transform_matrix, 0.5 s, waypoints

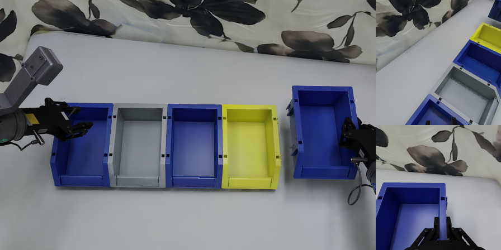R 436 -263 158, 82 2 -58, -1 -100 -4, 10. L 444 282 157, 39 -51 -77, -80 -61 0, 37. Camera 147 63 850, 38 0 -93, 1 -100 0
right matrix: 0.579 -0.010 0.815 0.436 -0.039 -0.999 0.016 -0.263 0.814 -0.042 -0.579 0.158; gripper: 0.010
left matrix: 0.463 -0.795 0.392 0.444 -0.610 -0.606 -0.510 0.282 0.643 -0.003 -0.766 0.157; gripper: 0.037

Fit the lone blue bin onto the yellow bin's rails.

right matrix: 0.589 -0.007 0.808 0.435 -0.039 -0.999 0.019 -0.259 0.807 -0.043 -0.588 0.126; gripper: 0.000
left matrix: 0.463 -0.795 0.392 0.444 -0.611 -0.606 -0.509 0.282 0.642 -0.004 -0.766 0.157; gripper: 0.038
